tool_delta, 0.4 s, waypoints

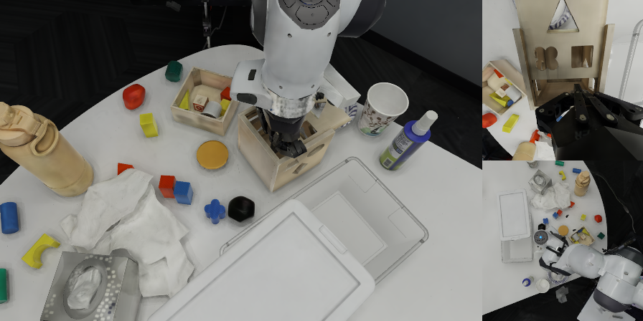R 72 587 324, -1 100 1, 52 1 -85, 0. Camera 704, 0 89 45, 100 0 0

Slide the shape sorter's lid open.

R533497512499501497499
